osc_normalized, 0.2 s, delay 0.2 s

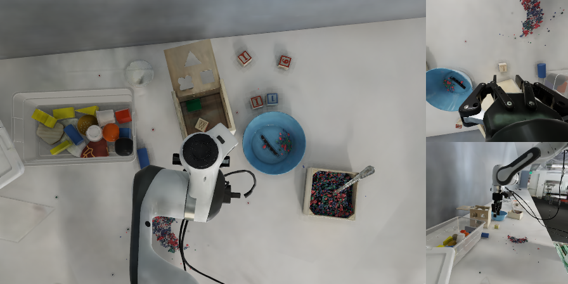R 542 -105 106, -3 2 -100, 13 99 2, 56. Camera 513 -136 1301, 7 0 -100, -9 -100 0

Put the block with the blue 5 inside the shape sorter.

[-0.002, 0.001, -0.038, -0.003, -0.011, 0.013, -0.37]
